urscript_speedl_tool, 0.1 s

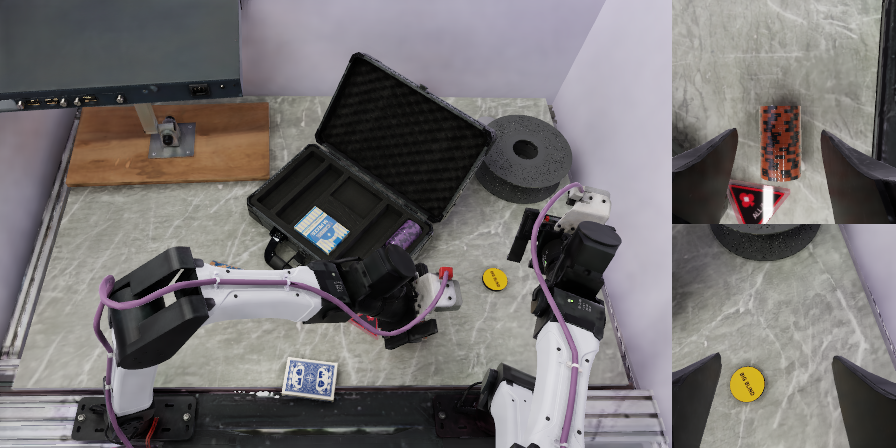R 386 795 444, 23 45 86, 97 0 -26, 84. L 161 879 333, 77 64 7, 7 3 -100, 65. Camera 958, 2 86 51, 100 -2 0

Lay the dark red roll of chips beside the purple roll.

speedl(in_tool([0.000, 0.000, 0.000, 0.00, 0.00, 0.00]), a=5) # right
rq_move(7) # right
speedl(in_tool([-0.034, 0.003, 0.032, 0.00, -0.06, -0.01]), a=5) # left
rq_move(65) # left
